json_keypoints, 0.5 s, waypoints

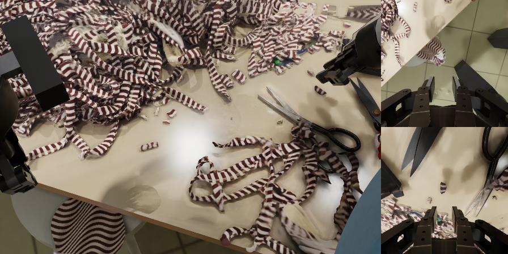R 768 -82 73, 14 45 -88, -95 31 1, 24. L 330 253 298, 1 -2 -100, -67 -74 0, 28. Camera 163 -2 768, 50 16 -85, 31 -95 0
{"right": {"points": [751.1, -135.6, 178.7, 788.5, -88.7, 72.5, 746.9, -75.1, 72.9]}, "left": {"points": [328.4, 255.0, 417.6, 313.7, 235.2, 297.7, 345.8, 270.7, 297.5]}}

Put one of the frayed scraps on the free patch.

{"right": {"points": [704.8, 14.5, 191.3, 729.8, 54.9, 79.0, 687.8, 44.6, 74.4]}, "left": {"points": [323.1, 255.5, 421.6, 308.0, 236.6, 301.6, 340.1, 272.2, 301.6]}}
